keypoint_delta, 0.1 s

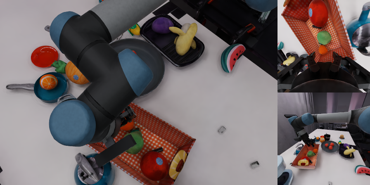R -61 639 215, 18 94 30, -83 30 -46, 65. Camera 753, 0 89 45, 100 0 0

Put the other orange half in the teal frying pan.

R502503499492501505504499503
